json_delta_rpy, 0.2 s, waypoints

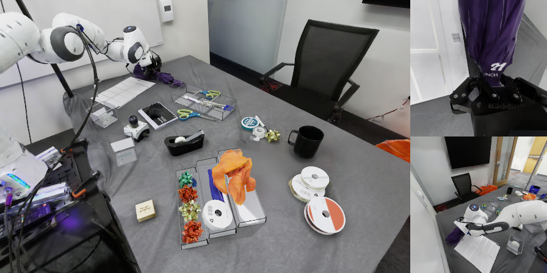R 723 498 24, 34 22 -91, 88 26 39, 49. Camera 262 -714 603, 41 62 -67, 81 -59 -5

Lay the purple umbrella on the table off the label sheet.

{"arm": {"position": {"x": 0.2, "y": 0.1, "z": 0.2}, "rotation": {"roll": 0.2, "pitch": 0.6, "yaw": 0.0}, "grip": 0.77}}
